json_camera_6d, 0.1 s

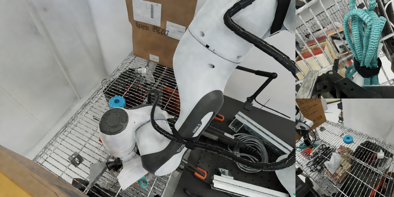R -75 258 649, 2 61 79, -83 45 -34, 84. Camera 693, 0 -61 -79
{"arm": {"position": [-0.075, 0.258, 0.649], "rotation": [0.564, 0.647, -0.513, -0.826, 0.454, -0.335], "gripper": 0.084}}

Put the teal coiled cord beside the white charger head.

{"arm": {"position": [-0.079, 0.258, 0.650], "rotation": [0.550, 0.664, -0.506, -0.835, 0.440, -0.331], "gripper": 0.043}}
